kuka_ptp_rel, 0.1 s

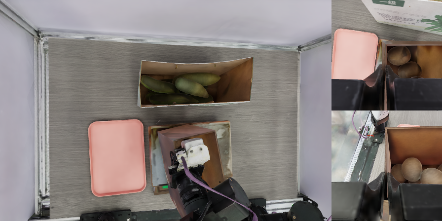R joints 34 75 90 -64 -60 -41, 144 -42 344, -22 90 -37, 97 22 -6, 4. L joints -46 112 141 -92 -37 -46, 331 91 318, 68 17 -72, 19 -98 -5, 4. Camera 455 204 852, -1 -17 -99, 0 -99 17

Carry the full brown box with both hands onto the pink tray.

R: PTP_REL {A1 -0.03, A2 0.14, A3 0.39, A4 -0.30, A5 -0.05, A6 -0.19}
R: GRIP(0.0)
L: PTP_REL {A1 -0.14, A2 0.53, A3 1.20, A4 -0.68, A5 -0.04, A6 -0.11}
L: GRIP(0.0)
